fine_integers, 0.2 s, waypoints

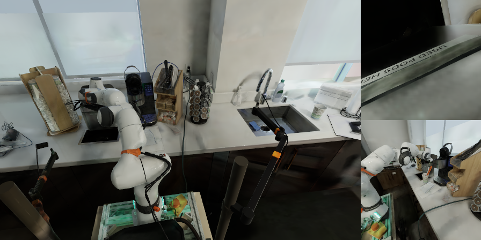R 736 398 83, 8 26 -96, 34 90 27, 52. Camera -516 -86 915, 79 -12 -59, -15 -99 0
73617,39772,8319,5524,30296,4255,5232

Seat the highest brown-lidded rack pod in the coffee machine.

73557,39590,8763,5559,30335,4261,5231
